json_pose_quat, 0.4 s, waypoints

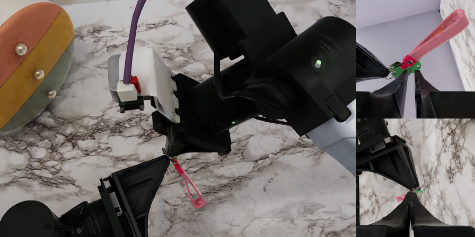R 310 2 261, -6 74 -67, 100 0 -8, 2. L 296 17 207, 31 -95 -9, 15 14 -98, 12. Camera 142 0 754, 38 -2 -92, -10 -99 -2
{"right": {"position": [0.310, 0.002, 0.261], "rotation": [0.312, -0.658, -0.636, -0.257], "gripper": 0.002}, "left": {"position": [0.296, 0.017, 0.207], "rotation": [0.165, -0.048, 0.736, -0.655], "gripper": 0.012}}

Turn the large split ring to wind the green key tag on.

{"right": {"position": [0.309, 0.003, 0.263], "rotation": [0.318, -0.655, -0.634, -0.260], "gripper": 0.000}, "left": {"position": [0.288, 0.032, 0.230], "rotation": [0.212, -0.136, 0.653, -0.715]}}
